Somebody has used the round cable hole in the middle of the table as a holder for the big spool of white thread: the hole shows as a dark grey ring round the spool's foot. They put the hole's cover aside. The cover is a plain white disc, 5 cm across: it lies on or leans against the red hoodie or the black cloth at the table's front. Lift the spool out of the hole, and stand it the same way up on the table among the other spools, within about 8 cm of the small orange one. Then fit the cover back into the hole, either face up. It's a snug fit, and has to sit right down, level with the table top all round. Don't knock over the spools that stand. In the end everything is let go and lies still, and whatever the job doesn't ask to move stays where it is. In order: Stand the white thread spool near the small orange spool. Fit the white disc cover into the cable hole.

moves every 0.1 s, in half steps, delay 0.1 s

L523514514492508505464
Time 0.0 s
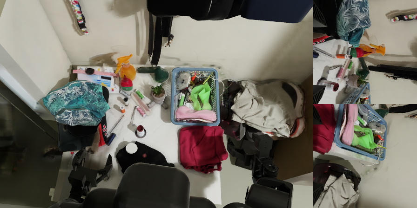C567 R586770326483559579598504519095e576756205 L447768312524527593597499475095e421720178

L547528528483516508464
L543514528488514505468e431538542
L545510530491514507483e423544555
L555526531483520510500
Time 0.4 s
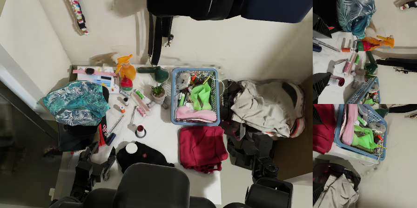C567 R586770326483559579598504519095e576756205 L455775317530539587594501467059e414727184

L547512530488516505500
L545510532490514505500
L553524533485516507500
L545512532490514505500e483562578
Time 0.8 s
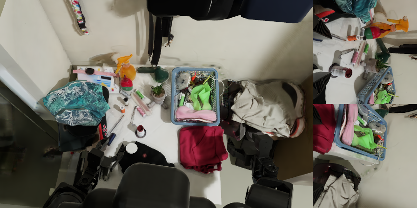C567 R586770326483559579598504519095e576756205 L464781322537551577590501456059e408739197

L545508532490516505500e487558585
L545520528487516509500
L543512532491514507500
L528506520494508503500
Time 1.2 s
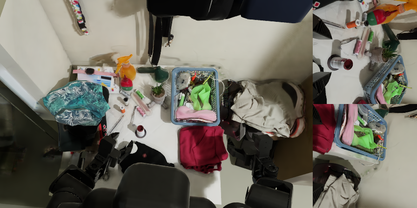C567 R586770326483559579598504519095e576756205 L472784328542559569585501447059e407751213

L521506514494506503500
L523510512492508503500
L523508516494508503500
L519506514496506502500
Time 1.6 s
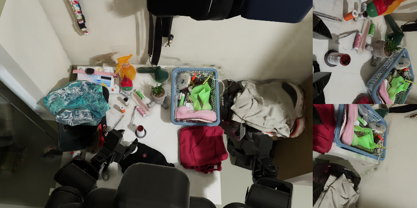C567 R586770326483559579598504519095e576756205 L476786330543564564582501443059e408756223

L517506509496504500500
L515504507496504500500
L515506507496504502500
L515506509496504502500
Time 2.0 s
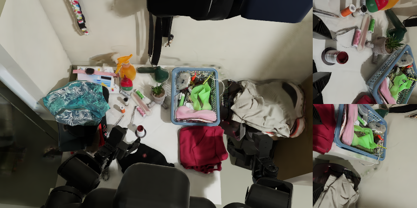C567 R586770326483559579598504519095e576756205 L479788332544566561581500441059e410758229

L515504507496504500500
L508502503e493500517
L504500502e491498507
hold
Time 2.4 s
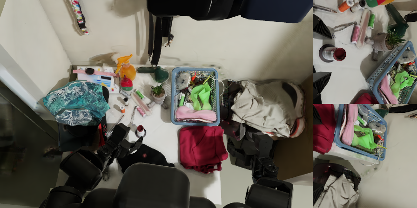C567 R586770326483559579598504519095e576756205 L481789332545567559580499439059e410759233

hold
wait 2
L509514515500500500495
L523526530500500500495
L531542537
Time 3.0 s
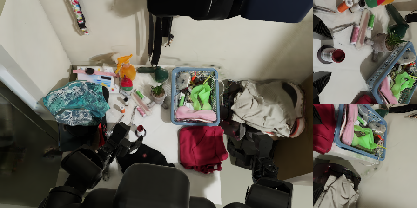C567 R586770326483559579598504519095e576756205 L482791336545567559580500440056e411760235

L534550539
L520536522
L513518513500500500493
L511510511502500500493
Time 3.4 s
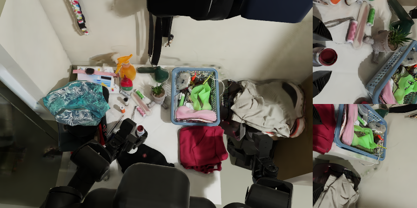C567 R586770326483559579598504519095e576756205 L486798341545567559580500440053e413761239

L511508507500500500472
L506502501500500500475
L504498500500500500482
L502500500500500500493
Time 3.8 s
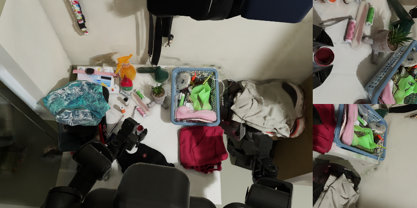C567 R586770326483559579598504519095e576756205 L487799342545567559580500440032e414761240

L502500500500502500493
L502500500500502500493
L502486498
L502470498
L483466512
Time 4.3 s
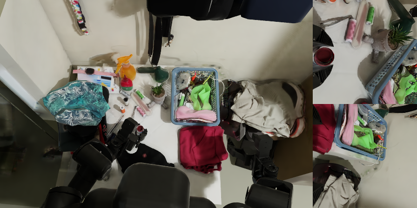C567 R586770326483559579598504519095e576756205 L487797341545568558579500439032e413761241

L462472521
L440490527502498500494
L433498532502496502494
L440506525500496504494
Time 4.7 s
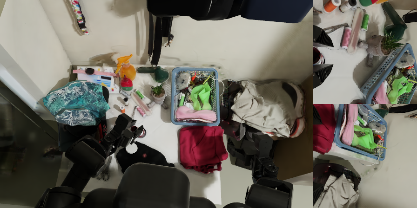C567 R586770326483559579598504519095e576756205 L478794346545567559580500440027e410760242

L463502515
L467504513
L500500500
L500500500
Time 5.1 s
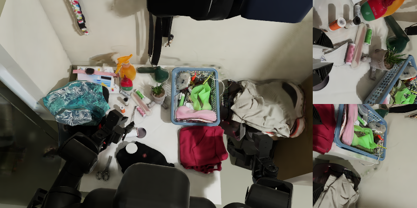C567 R586770326483559579598504519095e576756205 L473794348544567560580500440025e406758243

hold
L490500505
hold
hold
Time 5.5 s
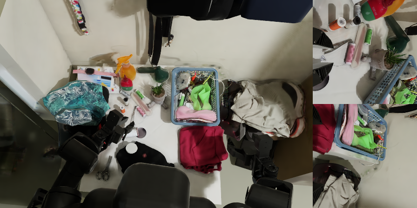C567 R586770326483559579598504519095e576756205 L473794348545567559580500440025e405758243

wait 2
L493502491496514504528
L486502481495528510528
L480502482495532514522
L484502481493534513509
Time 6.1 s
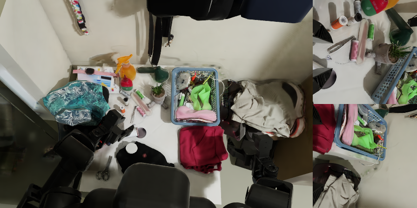C567 R586770326483559579598504519095e576756205 L471794345550571549569502428051e397753248

L484502481493534513500
L480502482493532515500
L484504479493534515500
L484504481493534513500
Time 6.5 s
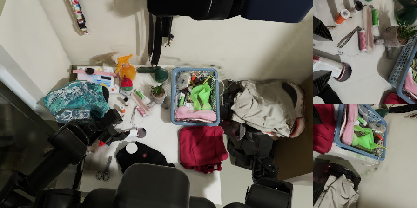C567 R586770326483559579598504519095e576756205 L468795340553578532549502413054e387743256

L487502491497518508500
L489502493497516508500
L491504487495520508500
L487502491497520508500
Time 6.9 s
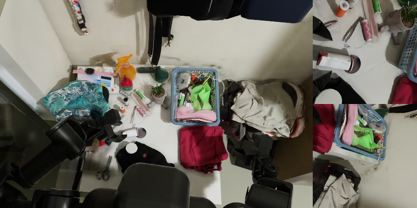C567 R586770326483559579598504519095e576756205 L466795338553582521535501406054e382736262

L493502495499512506500
L493502495499512506500
L491502489497516506500
L489502491497518508500
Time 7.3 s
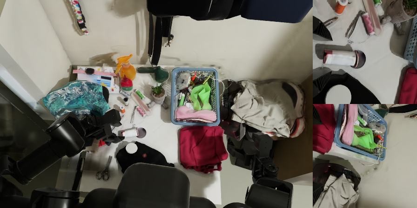C567 R586770326483559579598504519095e576756205 L464795336551585514525500403054e380732265

L491502493497516506500
L496502496498508502500
L496502500
hold
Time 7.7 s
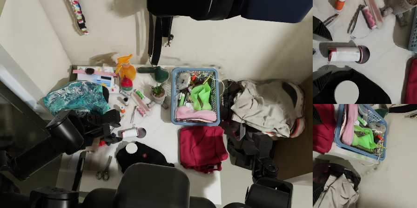C567 R586770326483559579598504519095e576756205 L463796335550586509518499402054e380730268

hold
L510518503500498502491
L521534506500496502491
L528540504500498500493
L525540506
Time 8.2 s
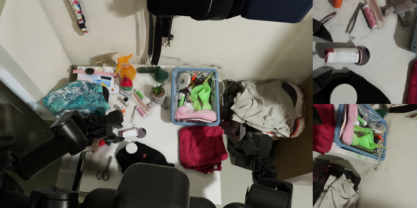C567 R586770326483559579598504519095e576756205 L466801336549587510520500402046e382733268

L520532504
L516524503
L508512503500500500472
L504504502500500500472
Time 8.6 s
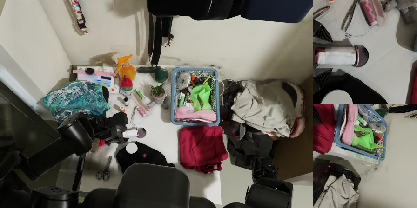C567 R586770326483559579598504519095e576756205 L469806336549587510520499402039e385736269

L502500502502500500479
L502500500500500500487
L502500500500500500487
L502500500500500500487
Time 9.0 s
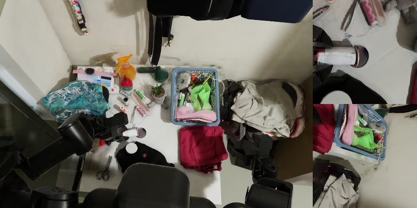C567 R586770326483559579598504519095e576756205 L469806336549587510520500402031e385736270

L502482500
L500466500
L499458506511512507490
L497462510521524514490
L501466508524528518490
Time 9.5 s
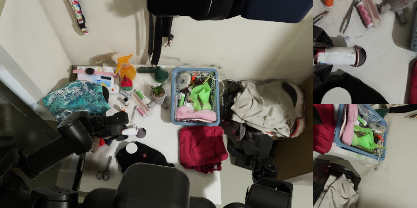C567 R586770326483559579598504519095e576756205 L469799337545588512512508401031e384733272

L501468506524528518490
L499472508524528518490
L497474510524528518490
L499482508524528518490
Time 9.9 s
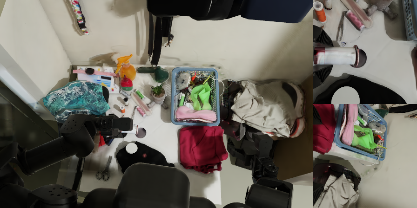C567 R586770326483559579598504519095e576756205 L468794339536591520491525404031e382728275

L499490506524528520490
L498496502522526520490
L500496502522526518490
L500496502522528518490
